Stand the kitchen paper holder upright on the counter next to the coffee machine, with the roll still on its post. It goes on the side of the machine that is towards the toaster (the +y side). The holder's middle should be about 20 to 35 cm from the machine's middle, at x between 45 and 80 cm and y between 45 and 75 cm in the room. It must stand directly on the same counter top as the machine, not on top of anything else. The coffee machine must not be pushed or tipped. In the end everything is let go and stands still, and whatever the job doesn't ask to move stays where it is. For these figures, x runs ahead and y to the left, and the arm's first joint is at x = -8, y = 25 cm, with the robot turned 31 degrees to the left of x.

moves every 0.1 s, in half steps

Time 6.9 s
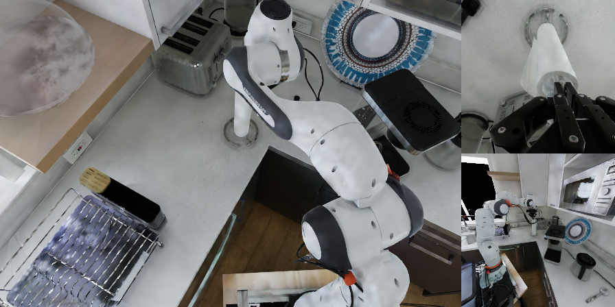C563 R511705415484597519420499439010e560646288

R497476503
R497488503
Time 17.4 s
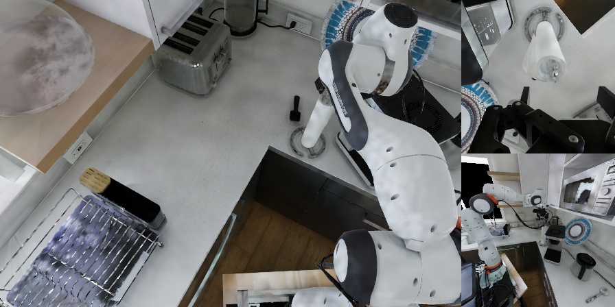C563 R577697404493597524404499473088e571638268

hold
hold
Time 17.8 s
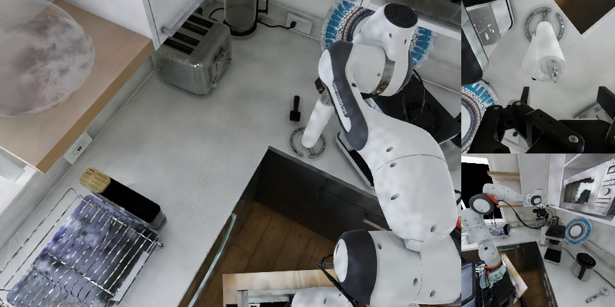C563 R577697404493597524404499473088e571638268

hold
hold
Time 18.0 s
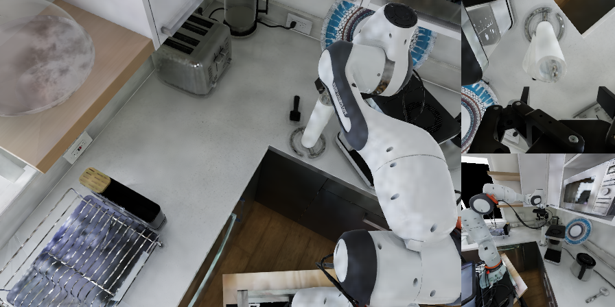C563 R577697404493597524404499473088e571638268

hold
hold
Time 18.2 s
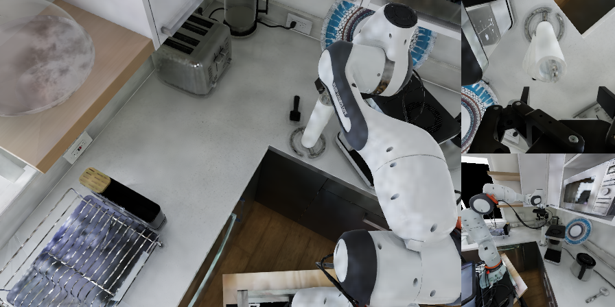C563 R577697404493597524404499473088e571638268

hold
hold
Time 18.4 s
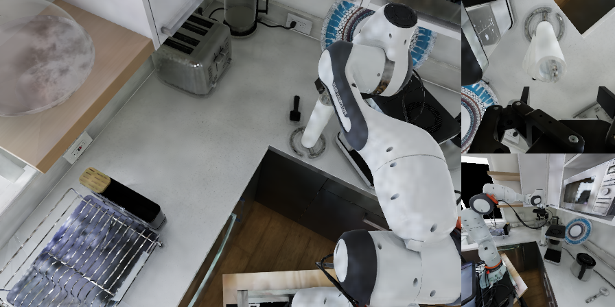C563 R577697404493597524404499473088e571638268

done
